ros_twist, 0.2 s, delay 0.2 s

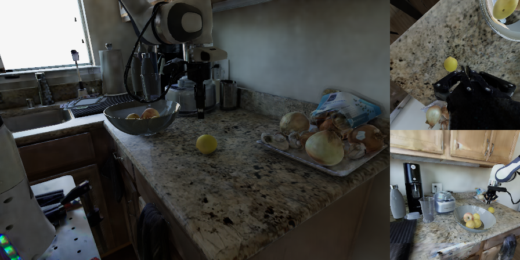R 524 108 115, 2 2 -100, 58 81 2, 12. Camera 112 -483 345, 51 78 -37, 83 -56 -4

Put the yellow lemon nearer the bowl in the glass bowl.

twist: {linear: {x: -0.007, y: -0.018, z: -0.014}, angular: {x: 0.00, y: 0.03, z: 0.01}}
gripper: {position: 0.071}
